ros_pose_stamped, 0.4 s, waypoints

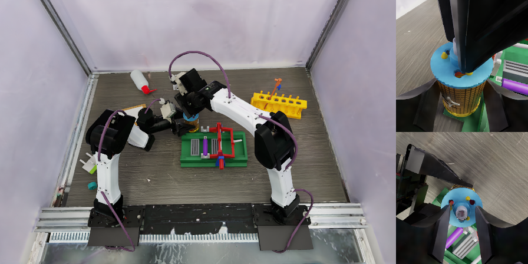R 387 25 151, 47 38 -80, 64 -77 1, 36. L 383 27 87, 32 -95 -1, -95 -32 0, 60. Camera -171 -29 950, 50 2 -87, -1 -100 -3
right_pose: {position: {x: 0.3871, y: 0.0246, z: 0.1513}, orientation: {x: -0.892, y: -0.321, z: -0.301, w: 0.105}}
right_gripper: {position: 0.0365}
left_pose: {position: {x: 0.3827, y: 0.0267, z: 0.0870}, orientation: {x: 0.576, y: -0.414, z: 0.571, w: 0.414}}
left_gripper: {position: 0.0599}

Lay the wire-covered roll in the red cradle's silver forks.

right_pose: {position: {x: 0.3771, y: 0.0148, z: 0.1844}, orientation: {x: -0.885, y: -0.312, z: -0.327, w: 0.113}}
right_gripper: {position: 0.0370}
left_pose: {position: {x: 0.3833, y: 0.0265, z: 0.0877}, orientation: {x: 0.576, y: -0.414, z: 0.572, w: 0.413}}
left_gripper: {position: 0.0510}
